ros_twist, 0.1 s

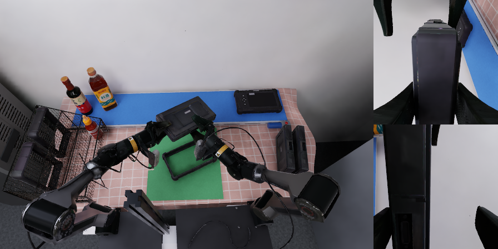R 275 -51 267, 78 62 5, 4 -14 99, 79. L 275 48 260, 55 -82 -17, -8 16 -98, 35. Camera -140 -20 965, 51 -1 -86, -5 -100 -2

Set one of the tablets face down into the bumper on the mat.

right_twist: {linear: {x: -0.015, y: -0.019, z: -0.005}, angular: {x: 0.00, y: 0.00, z: 0.00}}
right_gripper: {position: 0.080}
left_twist: {linear: {x: 0.001, y: 0.002, z: -0.006}, angular: {x: 0.00, y: 0.00, z: 0.00}}
left_gripper: {position: 0.000}
